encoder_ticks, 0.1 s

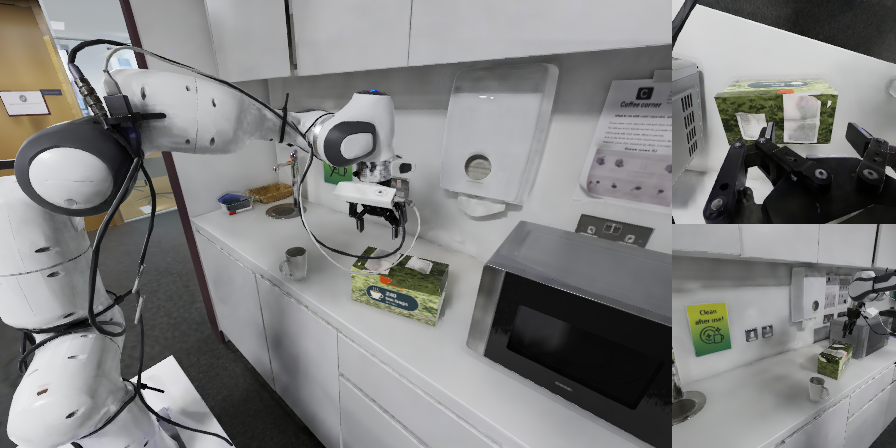R joints -19 5 3 -99 5 111 -31, 604 -160 244, 14 2 -99, -22 97 -2, 88. Camera 54 -540 587, 65 63 -42, 68 -73 -3
1830,2105,2078,924,2106,3316,1692,88

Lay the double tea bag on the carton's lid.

1827,2086,2076,891,2131,3338,1667,88
